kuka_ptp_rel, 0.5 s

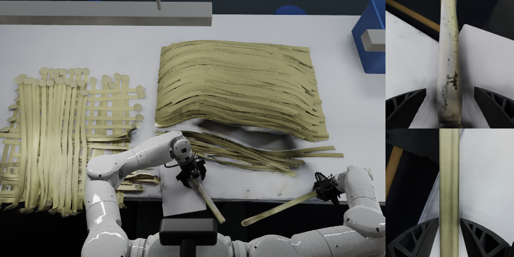R joints -5 -10 -46 -57 -4 -46 38, 253 -595 12, -6 16 -99, 93 37 0, 28. L joints 26 -67 6 -78 -11 -8 -71, 288 -20 32, -45 -30 -84, -56 83 0, 72. Camera 56 -13 1200, 40 1 -92, 1 -100 -1

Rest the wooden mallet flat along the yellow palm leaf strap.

R: GRIP(0.0)
L: PTP_REL {A1 0.04, A2 0.01, A3 -0.03, A4 0.00, A5 -0.04, A6 -0.09, A7 0.12}
L: GRIP(15.4)
